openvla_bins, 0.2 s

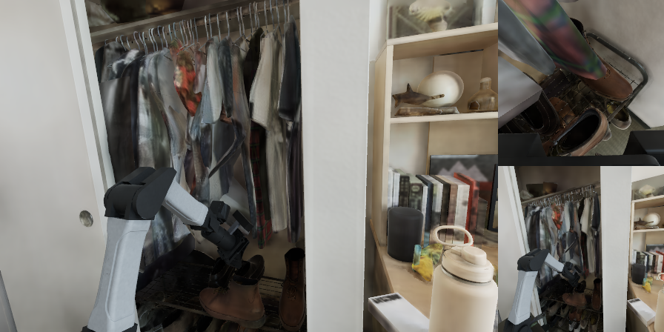R -45 341 836, 58 61 55, 47 30 -83, 27. Camera 492, -6 -98 -18

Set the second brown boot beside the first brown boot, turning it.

126 129 131 130 154 139 94
